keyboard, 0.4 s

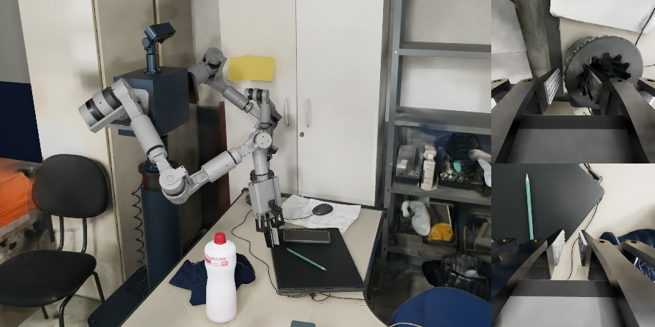R 85 772 1410, 16 96 -21, -76 -1 -65, 21. L 79 758 1979, 0 100 2, -34 2 -94, 40. Camera 877, 0 34 94, 100 0 0

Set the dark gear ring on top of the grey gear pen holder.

L> d5 r50 w9 z2
